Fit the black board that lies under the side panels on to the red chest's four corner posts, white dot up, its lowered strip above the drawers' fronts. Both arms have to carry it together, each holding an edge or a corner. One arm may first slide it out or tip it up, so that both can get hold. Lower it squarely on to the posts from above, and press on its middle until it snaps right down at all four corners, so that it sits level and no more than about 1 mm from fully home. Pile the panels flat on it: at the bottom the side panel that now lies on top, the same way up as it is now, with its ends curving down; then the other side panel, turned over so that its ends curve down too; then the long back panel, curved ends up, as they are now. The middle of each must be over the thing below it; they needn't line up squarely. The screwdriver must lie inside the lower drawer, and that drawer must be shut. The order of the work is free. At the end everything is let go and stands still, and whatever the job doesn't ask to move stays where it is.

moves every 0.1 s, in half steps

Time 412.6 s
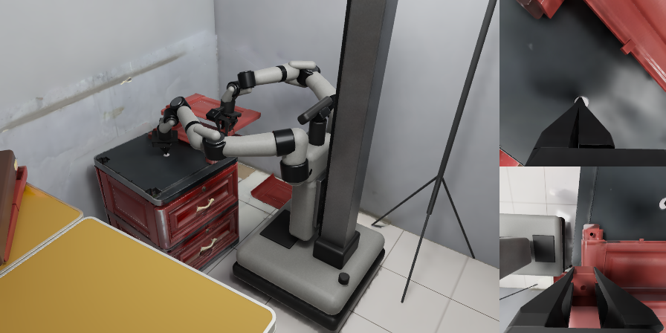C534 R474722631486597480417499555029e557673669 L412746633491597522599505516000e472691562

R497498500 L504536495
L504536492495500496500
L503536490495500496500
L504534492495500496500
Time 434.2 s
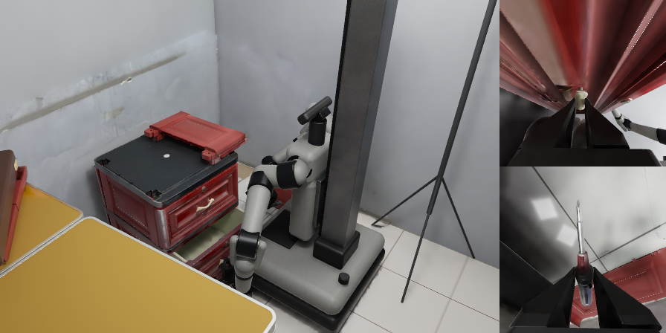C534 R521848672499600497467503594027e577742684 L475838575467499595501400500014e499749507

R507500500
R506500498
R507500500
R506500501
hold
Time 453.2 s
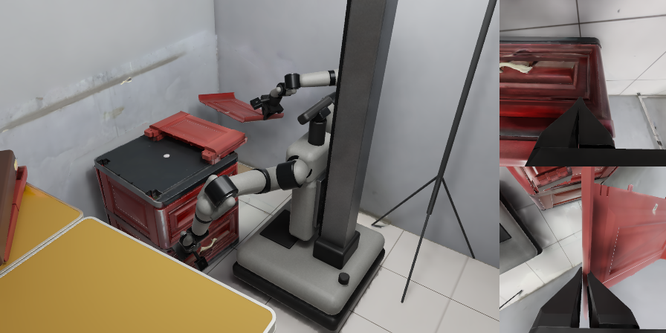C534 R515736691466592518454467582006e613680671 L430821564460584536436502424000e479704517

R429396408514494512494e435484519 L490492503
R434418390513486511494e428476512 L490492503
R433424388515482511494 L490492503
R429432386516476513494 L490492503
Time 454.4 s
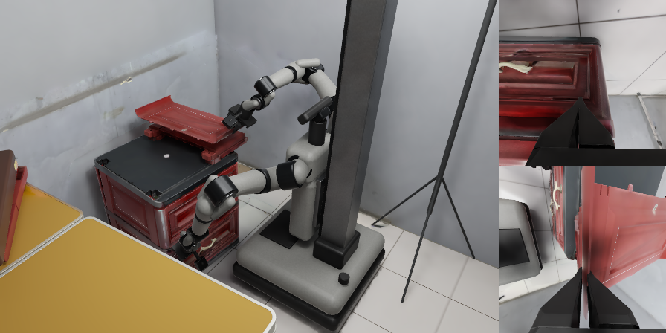C534 R483717628457588518428454552006e560669667 L430821564460584536436502424000e479704517

R483482497510500507494e507474473 L490492503
R488476504505500511494 L490492503
R485478506505500511494 L490492503
R486478508505500511494 L490492503
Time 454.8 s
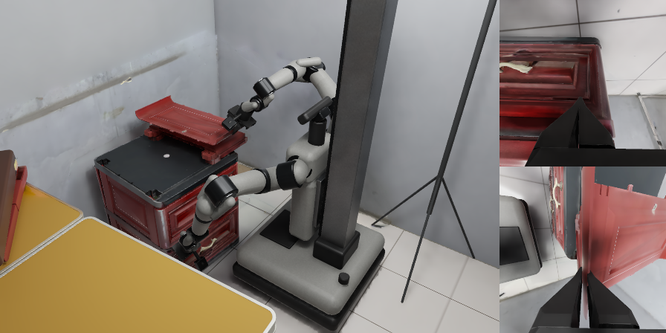C534 R482718628458588521428453551006e561666664 L430821564460584536436502424000e479704517

R486480505505500511494 L491492504
R490484503503500508494 L491492504
R494488499 L490492503
R496494501 L490492503
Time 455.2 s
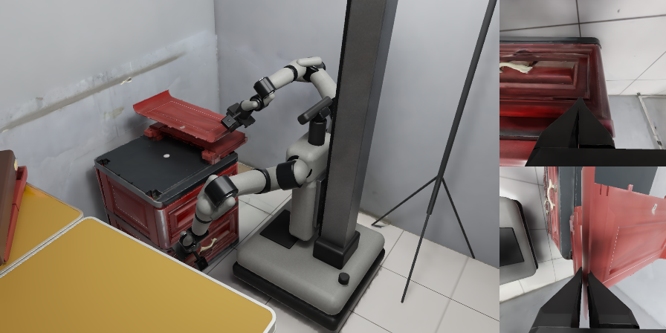C534 R481716628455586522430450550006e561666664 L430821564460584536436502424000e479704517

L490492503
L490492503
L490492503
L490492503
R501522502 L503484493
R503542505499500498494 L516478481
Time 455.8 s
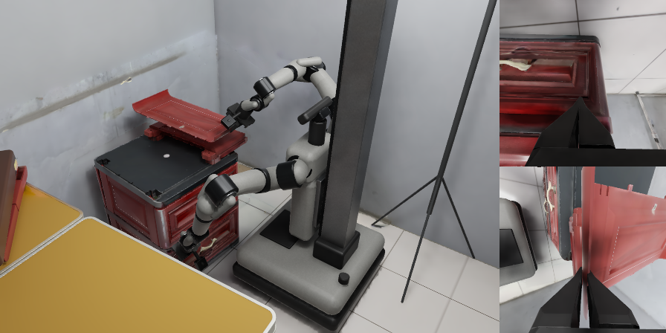C534 R480715628453586522430449550006e561666664 L430820564458583536436502423000e479703517

R506560508e511496495 L533476474
R509566509497502492494e515492490 L554484466498502494500
R506542505 L561492461497502492500
R496522508 L556494465497502492500
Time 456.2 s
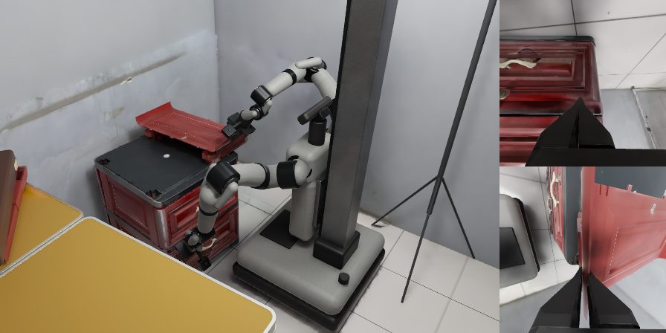C534 R481727629456587521429452551006e562665663 L434812558455581537436499423000e480694520

R501528504e507488485 L542504480499500491500
R504532499e509486481 L532512490499500491500
R504518499 L527516493499500491500
R502506499 L527516493499500491500
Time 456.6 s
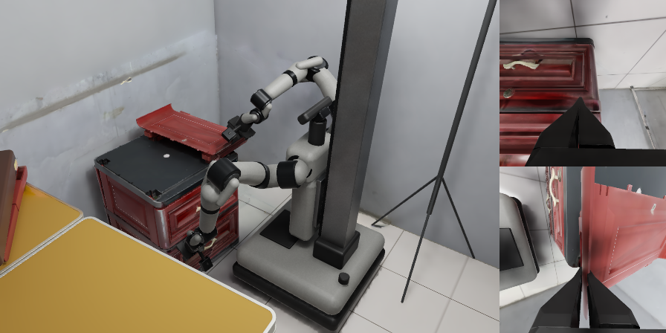C534 R481730629456587521429452551006e563664661 L435811557455581537436499423000e481691521

R502506503500500500529 L527516493499500491500
R504506502502500499529 L527516493499500491500
R504510499500500497523 L521514492497500492500
R509512499 L515510494
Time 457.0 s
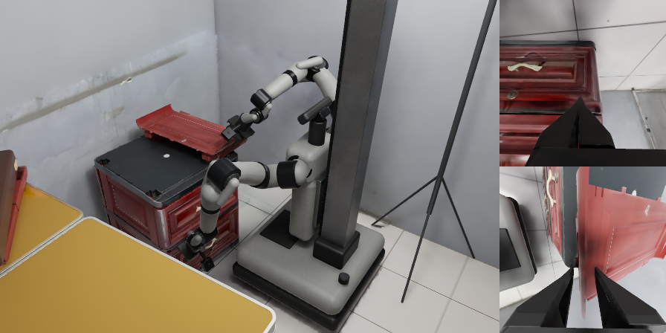C534 R480729629454586522430450551034e563664661 L437812557457582537436500424000e481691521

R507510500 L510506497
R507510500 L506504498
R506508501 L503504498
R503506500
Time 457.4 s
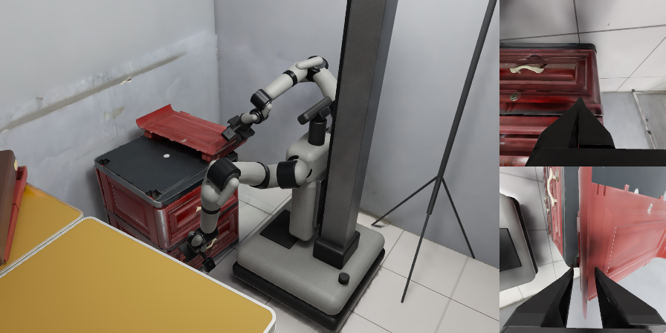C534 R481730630455586522430450551034e563664660 L438813557458583537435501424000e481692521

hold
R511486495
R517468490
R527442486
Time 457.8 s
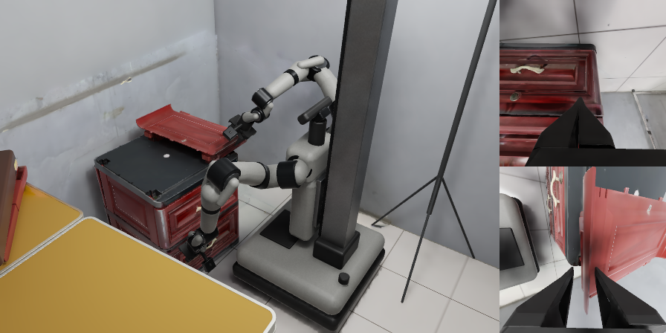C534 R483727628455587521429451551034e565662660 L438813557458583536435501424000e481692521

R531428485e555464471 Le506504488
R531436488e556464468 Le508504487
R525444487 L494496502
R514468492 L491496501
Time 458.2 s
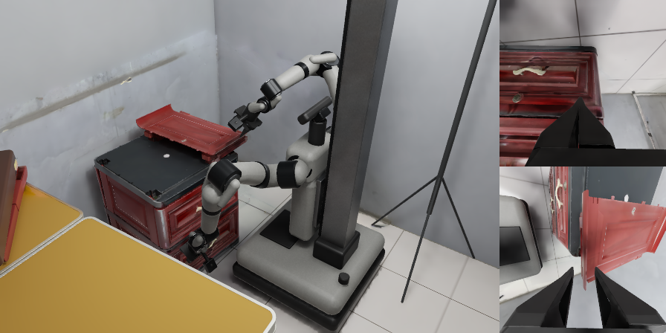C534 R488716626455587521429451551034e573657656 L439813556459584536435501424000e481692520

R506486498 L494498499
R504496499
R504496499
R503496500
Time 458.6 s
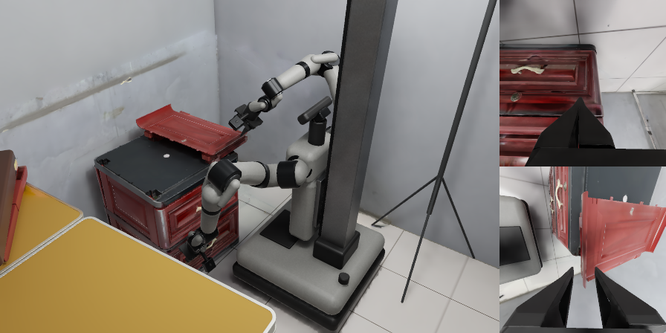C534 R488716626455587521429451551034e574657655 L438813556458583536435501424000e481692520

R503496500
R502496499
hold
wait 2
L500500500500500500540
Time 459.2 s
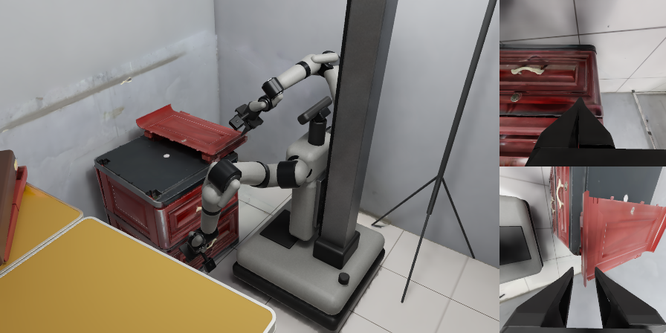C534 R489716626455587521429451551034e574657655 L438813556458583536435501424004e481692520

L500500500500500500540
L500500500500500500540
L500500500500500500531
L500500500500500500518
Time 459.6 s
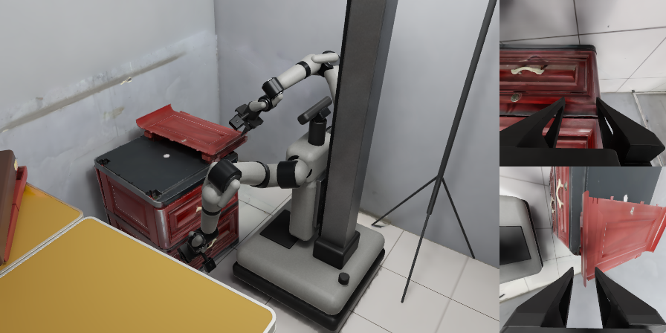C534 R489715626455587521429451551034e574657655 L438813556458583536435501424055e481692520

L500500500500500500508
hold
hold
hold
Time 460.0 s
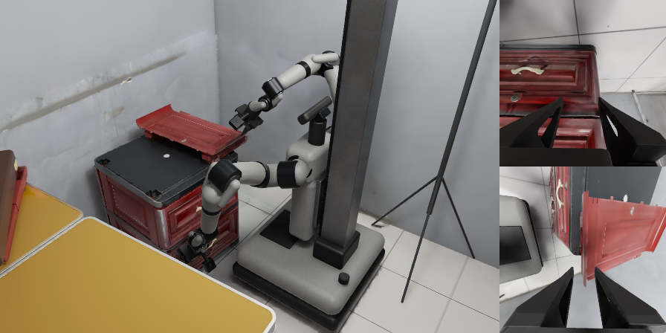C534 R489715626455587521429451551034e574657655 L438813556458583536435501424059e481692520

hold
hold
hold
hold
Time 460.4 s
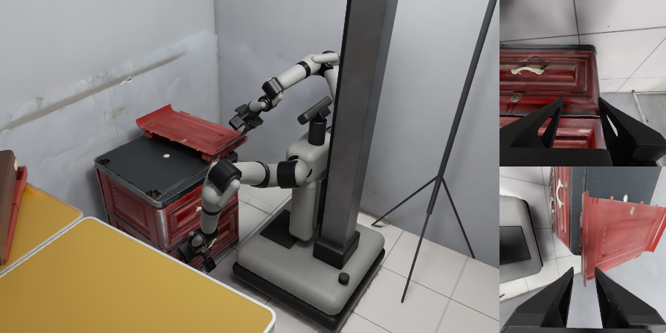C534 R489715626455587521429451551034e574657655 L438813556458583536435501424059e481692520

hold
hold
hold
hold
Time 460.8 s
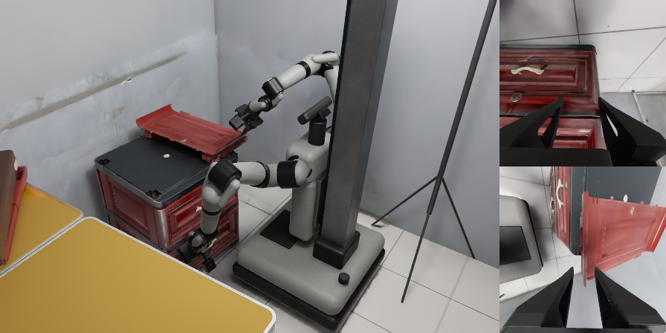C534 R489715626455587521429451551034e574657655 L438813556458583536435501424059e481692520

done
